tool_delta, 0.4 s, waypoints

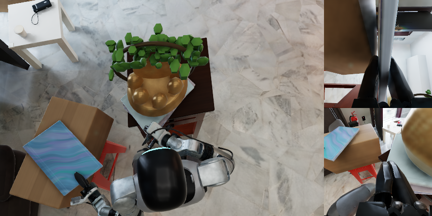R -80 1037 222, -73 47 50, 57 0 82, 0. L -371 1130 48, -67 6 74, -4 -100 5, 12. Camera 1868, -2 96 29, 100 2 0

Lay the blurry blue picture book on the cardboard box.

R500500500500500500500 L496498505503499499488
